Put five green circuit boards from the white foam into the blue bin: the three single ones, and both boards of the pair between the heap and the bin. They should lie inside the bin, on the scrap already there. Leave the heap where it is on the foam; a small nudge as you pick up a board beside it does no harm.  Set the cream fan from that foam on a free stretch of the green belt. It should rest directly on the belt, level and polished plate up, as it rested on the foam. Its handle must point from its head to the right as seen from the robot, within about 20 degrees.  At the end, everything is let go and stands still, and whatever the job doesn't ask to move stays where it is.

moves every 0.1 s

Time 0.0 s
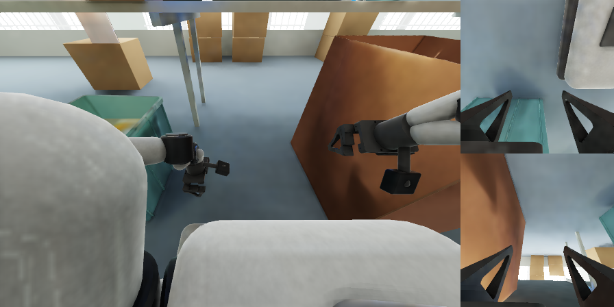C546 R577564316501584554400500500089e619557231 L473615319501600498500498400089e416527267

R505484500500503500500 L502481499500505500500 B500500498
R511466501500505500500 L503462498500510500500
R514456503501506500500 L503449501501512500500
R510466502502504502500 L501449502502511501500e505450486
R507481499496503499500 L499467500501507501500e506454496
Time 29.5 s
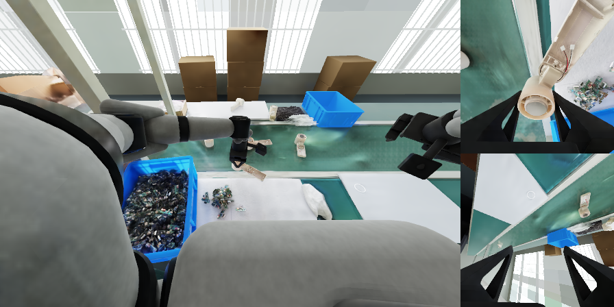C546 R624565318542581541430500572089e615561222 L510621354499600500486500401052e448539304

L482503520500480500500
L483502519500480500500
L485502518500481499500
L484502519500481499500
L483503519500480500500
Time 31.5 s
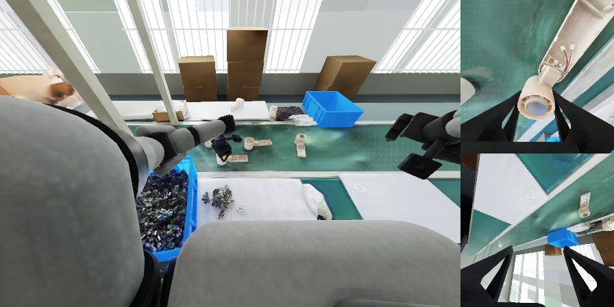C546 R624565319542581541430500572089e615561222 L491636375500600499547499412052e457554307

L501502502
hold
hold
hold
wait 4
L499499500500500500527
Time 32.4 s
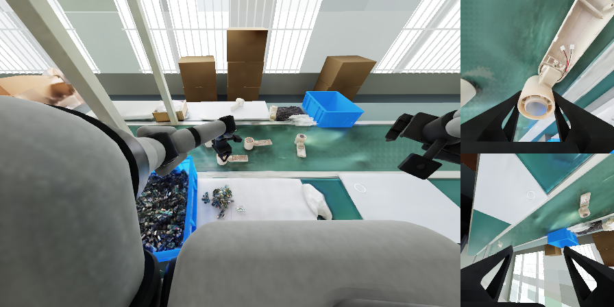C546 R624565319542581541430500572089e615561222 L491637376500600499547499412055e458555307

L499499500500500500527
L499499500500500500519
L499498501
L499498501
L499498500
L500498500
L501475500
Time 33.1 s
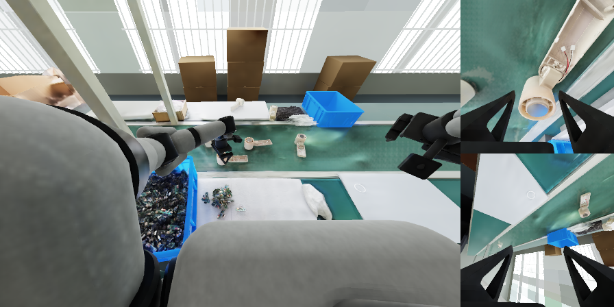C546 R624565319542581541430500572089e615561222 L491637375500600499547499412077e457554307

L501453499
L504447484500504499500
L506455470500509500500
L506481458498510500494
L505495459498508500494
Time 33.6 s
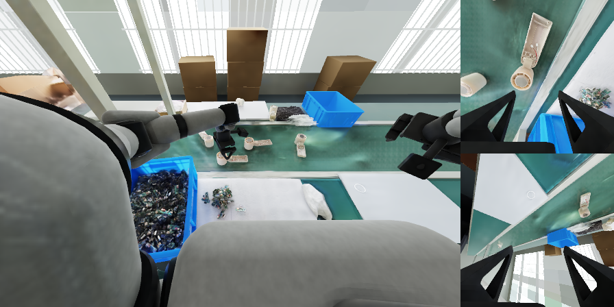C546 R624565319542581541430500572089e615561222 L495618365501600501535501406073e447544304

L506500462499507500500
L508503461498507501494
L508503461498507501494
L509502462499507500500
L509501462499507500493
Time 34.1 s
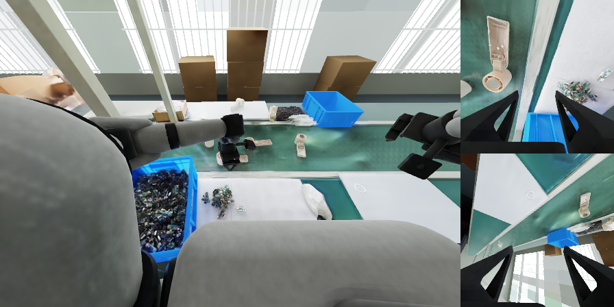C546 R624565318542581541430500572089e615561222 L500619347501600501522501403063e440545300

L509503461498507500494e493497494
L509502462498507500500e495496496
L509501463499507500494
L509498465500507500494
L509501463499507501500
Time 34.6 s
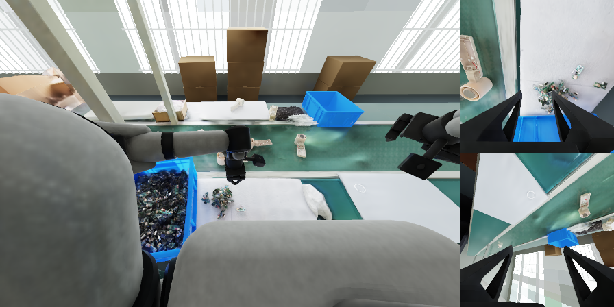C546 R624565318542581541430500572089e615561222 L506620329501600500510500400052e438546298

L509503461499507501494
L511501463500507500494
L510500467499507500500
L506500477499505500500e502498501
L506505485500503500500
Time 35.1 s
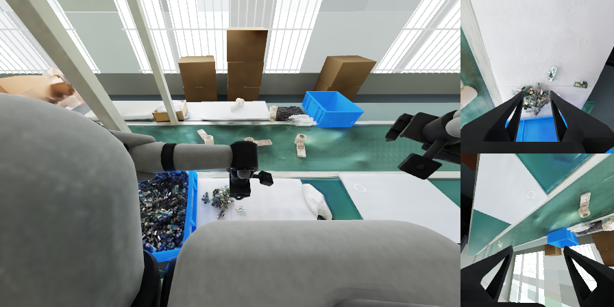C546 R624565318542581541430500572089e615561222 L509622315500600500500500400046e438550297

L504509487
L505510488499502500500
L502510489499502500500e502500501
L501507493e502496502
L501505493499502500500
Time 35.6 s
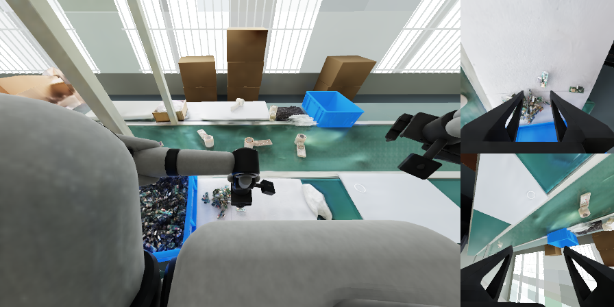C546 R624565318542581541430500572089e615561222 L510626310500600500497500400046e439552297

L502503496
L501503495
L502503495
L502504494
L501504493499501501500e504494503
